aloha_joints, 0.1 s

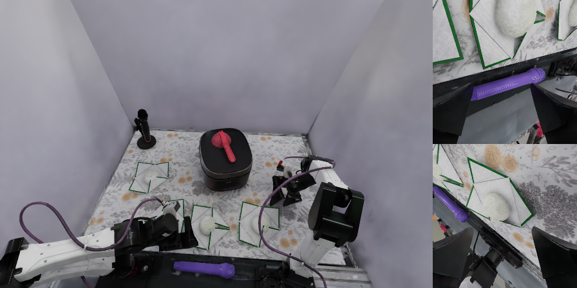R joints -15 108 78 -75 -34 -35, 269 -295 96, -6 59 -81, 25 -77 -58, 91. L joints -65 52 31 -34 -4 -72, 83 80 89, 32 -48 -82, 5 -85 52, 92. Camera -72 -45 850, 66 4 -75, 7 -100 1
[-1.138, 0.904, 0.534, -0.593, -0.077, -1.250, 1.00, -0.254, 1.880, 1.365, -1.313, -0.600, -0.612, 0.99]

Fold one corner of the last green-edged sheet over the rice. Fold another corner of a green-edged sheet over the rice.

[-1.163, 0.905, 0.494, -0.494, -0.145, -1.292, 1.00, -0.267, 1.913, 1.375, -1.276, -0.566, -0.655, 1.00]
